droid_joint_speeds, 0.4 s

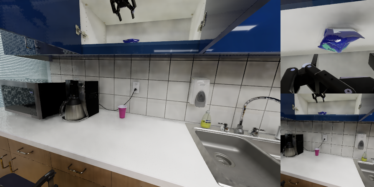R joints -5 -10 -1 -79 0 116 -1, 612 -55 781, 72 -7 -69, 9 100 0, 87. Camera 17 -328 409, 95 25 -16, 26 -96 6

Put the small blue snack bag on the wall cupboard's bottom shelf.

[0.01, -0.10, -0.01, -0.09, 0.00, -0.01, -0.01, 0.00]
